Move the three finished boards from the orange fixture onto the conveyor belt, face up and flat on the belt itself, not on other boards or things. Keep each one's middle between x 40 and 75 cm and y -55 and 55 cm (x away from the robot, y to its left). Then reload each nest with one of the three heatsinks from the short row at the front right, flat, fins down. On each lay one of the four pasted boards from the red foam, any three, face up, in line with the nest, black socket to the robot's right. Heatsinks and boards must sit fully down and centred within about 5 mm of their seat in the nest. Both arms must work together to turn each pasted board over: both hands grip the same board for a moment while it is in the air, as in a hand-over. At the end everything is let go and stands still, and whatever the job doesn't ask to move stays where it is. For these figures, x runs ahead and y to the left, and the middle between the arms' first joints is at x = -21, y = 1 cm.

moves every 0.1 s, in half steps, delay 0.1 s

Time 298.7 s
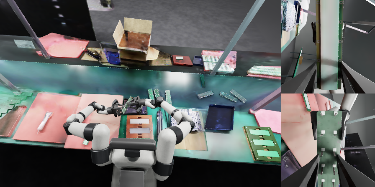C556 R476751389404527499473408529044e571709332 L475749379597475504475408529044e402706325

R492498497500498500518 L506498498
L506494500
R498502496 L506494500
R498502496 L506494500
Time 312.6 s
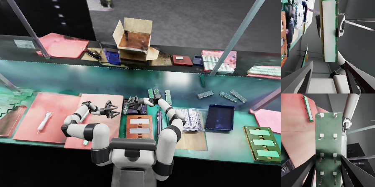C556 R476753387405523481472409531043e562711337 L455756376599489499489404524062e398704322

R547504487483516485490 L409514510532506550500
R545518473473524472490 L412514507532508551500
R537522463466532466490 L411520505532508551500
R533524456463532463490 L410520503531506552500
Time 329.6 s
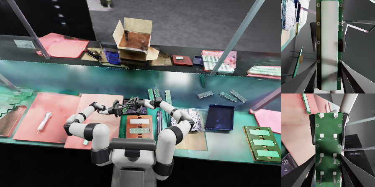C556 R475751387404526497474408529044e570707333 L476749379597474503474408530043e402708325

hold
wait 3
L500500500500500500520
L500500500500500500520
L500500500500500500514
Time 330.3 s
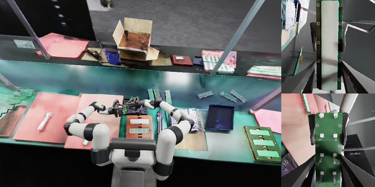C556 R475751387404526497474408529044e570707333 L476749379597474503474408530061e402708325

hold
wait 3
L485504500
L470508500
L431520501502498506500
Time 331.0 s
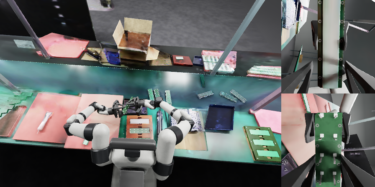C556 R475751387404526497474408529044e570707333 L474750378597474502475408530062e401708324

L400524500506498508500
R515496500 L386524502514500529500
R529492501 L392522500523504545500
R544498497491508493490 L402510504528504547500
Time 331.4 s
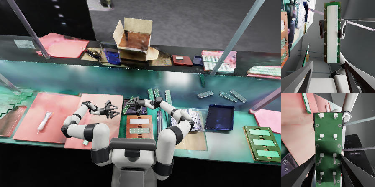C556 R477752387404527498473408529044e572705332 L455757376600492498492403524062e398705321

R549502493482512488490 L413494515531504543500
R541518489470520476490 L439496510523504534500
R533526491463528470490 L457500507516502522500
R527528482461528469490 L481498506509500511500
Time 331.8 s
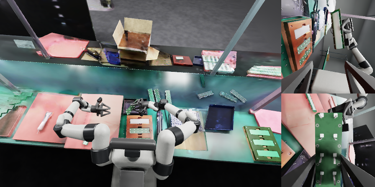C556 R485756384408540503468421552044e577698328 L442756378599514496515401508062e394697319

R528528484460530467490 L491498504504500505500
R531530485459532465490 L495496504
R527528482458530468490 L495498504
R527528482458530468490 L495496504
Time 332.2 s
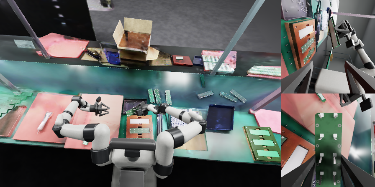C556 R490763380422562507467450580044e581689324 L441757378598517496517402508062e394696319

R526530480458530468490 L497496503e501488502
R524530479458530468490 L497496503e502488504
R524530479458528468490 L499496503
R519528479460526471490e488498514
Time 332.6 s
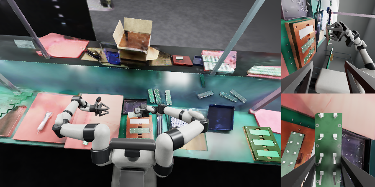C556 R497773376443582499483490598043e580684325 L441756378598517495517402507062e394695319

R512524478462524472490e484506518
R500542480473518481490
R490562480483510490490
R493574488491506495490
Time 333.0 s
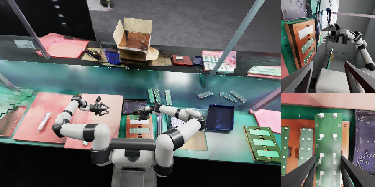C556 R497780372452587490493508599043e577687328 L441756378598517496517402506062e394695319

R499570498
R503550503
R506534504
R505522507
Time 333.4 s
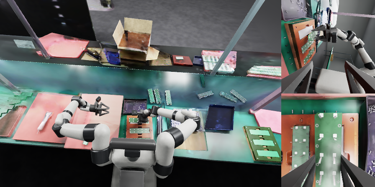C556 R498791372453588489495510599043e575694330 L441756378598517496517402507062e394695319

R506518508
R502508506
R501504502
hold
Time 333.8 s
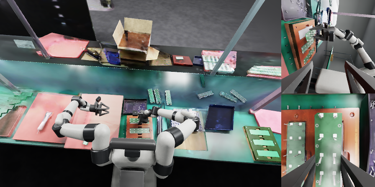C556 R499793373453588490496509599043e574695330 L441756378598517496517402507062e394695319

hold
R499504503
R500508504
R501510502498498501490
R501510502
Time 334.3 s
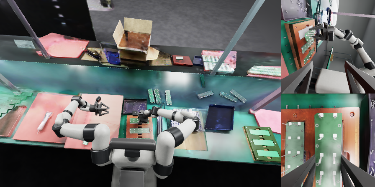C556 R499794373453588489495510599043e574696330 L441756378598517496517402507062e394695319

R501508502
R499506503
R500506504
R502508506
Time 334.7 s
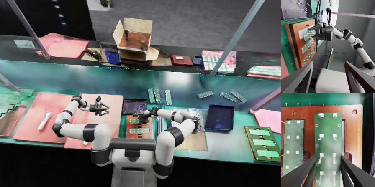C556 R499796373453588488495510599043e574697330 L441756378598517496517402507062e394695319

R500504506
R502502506
R502502506
R505502507
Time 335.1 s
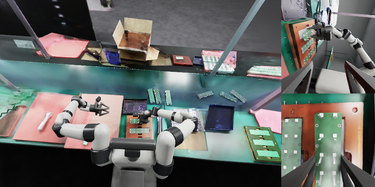C556 R500797373453588488494510599043e573698330 L441756378598517496517402507062e394695319

R505502507
R508500508
R508500508
R507500506
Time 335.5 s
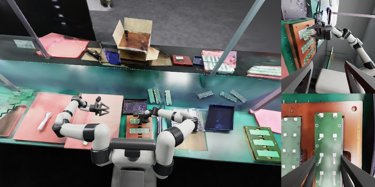C556 R500797374453587488494510599043e573698330 L441756378598517496517402507062e394695319

R504500505
R502500504
R502500504
R504500505
R503500503
hold
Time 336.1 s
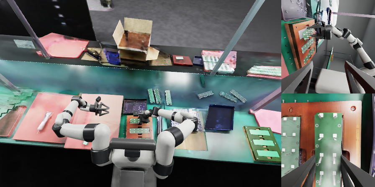C556 R500797374453587488494510599043e573698330 L441756378598517496517402507062e394695319

hold
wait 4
R501500502500500500514
R501500502500500500512
R503500501500500500509
